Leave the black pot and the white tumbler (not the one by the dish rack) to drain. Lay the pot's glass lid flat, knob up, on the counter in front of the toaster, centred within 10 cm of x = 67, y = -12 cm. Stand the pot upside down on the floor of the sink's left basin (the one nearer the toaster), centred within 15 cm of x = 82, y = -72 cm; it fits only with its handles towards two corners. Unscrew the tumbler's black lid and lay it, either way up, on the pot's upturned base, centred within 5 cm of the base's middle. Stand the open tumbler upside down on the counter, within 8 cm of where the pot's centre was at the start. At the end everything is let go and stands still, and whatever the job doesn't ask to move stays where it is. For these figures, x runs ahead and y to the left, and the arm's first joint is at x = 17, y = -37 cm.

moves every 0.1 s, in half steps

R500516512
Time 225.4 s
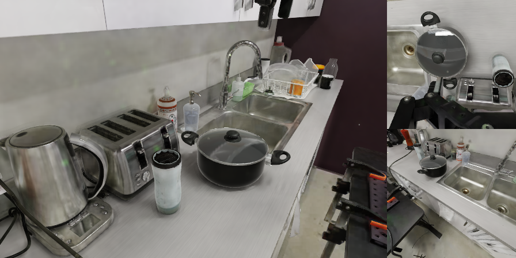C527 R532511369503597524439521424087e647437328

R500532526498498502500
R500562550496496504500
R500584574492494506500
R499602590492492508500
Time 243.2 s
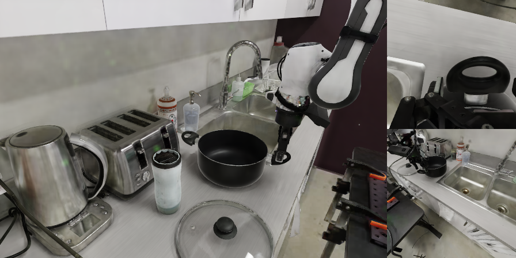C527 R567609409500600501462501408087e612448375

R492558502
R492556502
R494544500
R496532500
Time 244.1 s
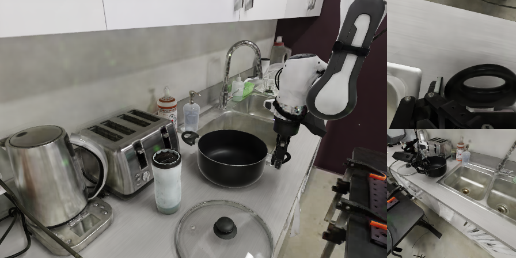C527 R567617409500600500461501408087e606453380

R498512498
R498510498
R498508500
R498506502
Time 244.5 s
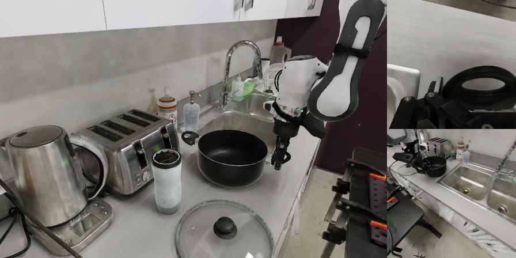C527 R567618409501600500461501408087e606454380

hold
hold
hold
hold
hold
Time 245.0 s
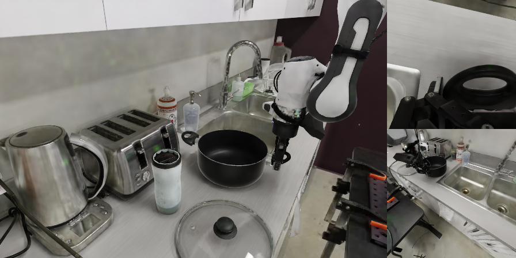C527 R566618409501600500461501408087e606455381

R502498500500502502460
R502498500500502502460
R502498498500502500460
R502500498500502500460
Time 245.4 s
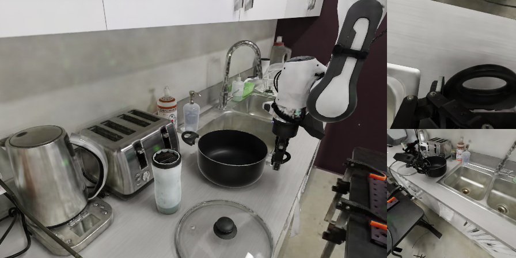C527 R566618409500600500461501408084e606455381

R502500498500502500460
hold
hold
hold
hold
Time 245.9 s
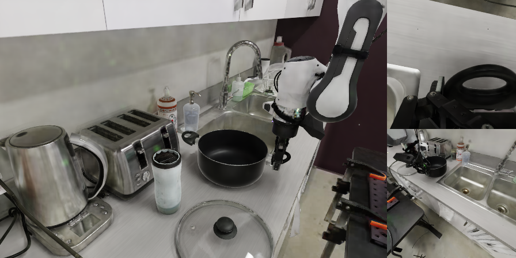C527 R566618409500600500460500408084e606454381

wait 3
R502480500
R500462500
R498438500
R496414502
R492394504
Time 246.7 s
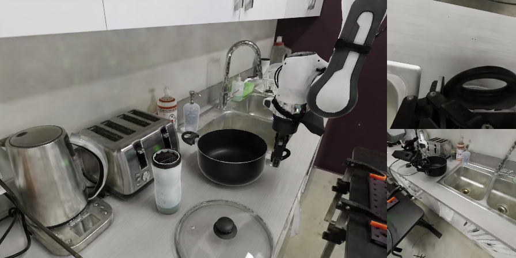C527 R565614409499600500459500409084e609452379

R492380506
R486366508
R484354508500494498490
R472350512500492498490
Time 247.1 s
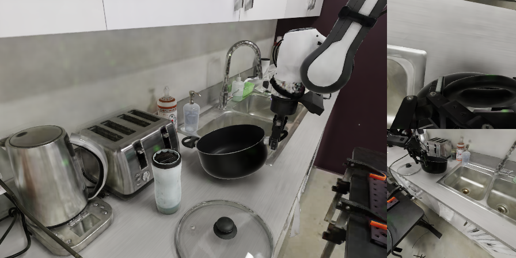C527 R562599411499600500457500409084e617444369

R462350516500492498490
R448356520500492498490
R436360524500492498490
R432368524498494498490
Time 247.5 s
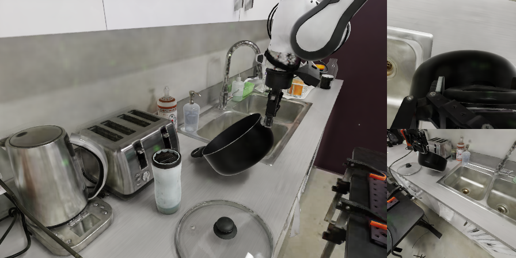C527 R555581415500600502458501409084e623439358

R428372522498494498490
R444380514496494500490
R454384508496492500490
R478402506498486500490
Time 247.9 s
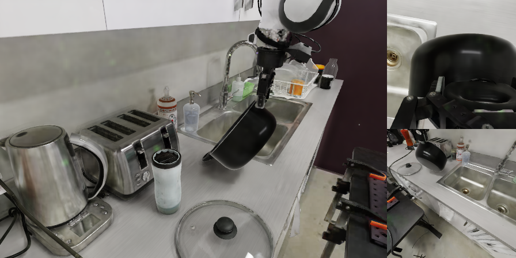C527 R549568419501600502458502409084e625438355

R494414508498480500490
R518432522500466500490
R536442540502456498490
R560448566504440496490
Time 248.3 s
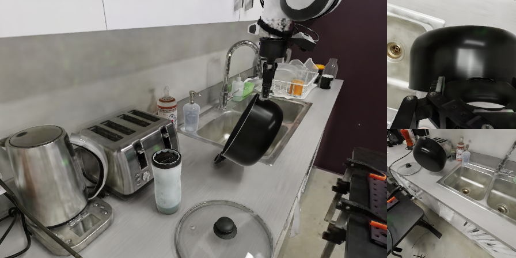C527 R552563423502600502471503404084e627437352

R578450582508430494490
R589450597512420492490
R593448605514416492490
R583448612516416492490
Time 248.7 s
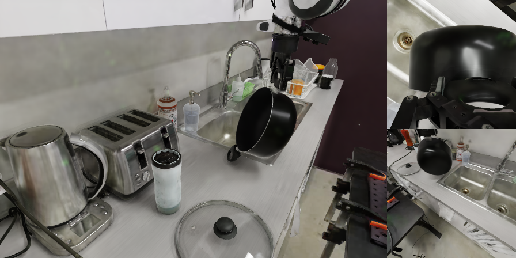C527 R565561435504600506502506400084e629437353

R573450622520416492490
R553452632524420492490
R539454640524422492490
R521458650526426492490
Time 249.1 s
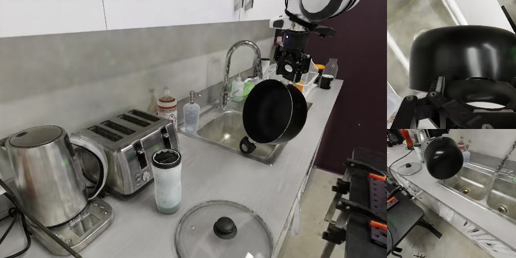C527 R578558454504598518542514411084e631437356

R511462660526428490490
R501472664526430490490
R493480662526432488490
R479502650526430486490
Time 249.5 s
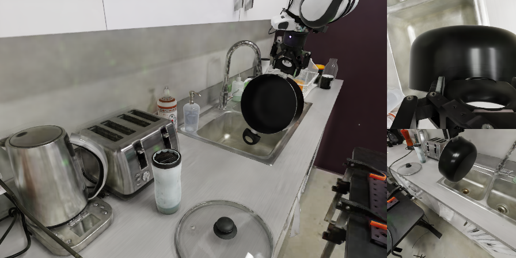C527 R582558474501596530569520431084e629440365

R467518638524430484490
R447546618522428482490
R433566606522426478490
R421578588520424476490
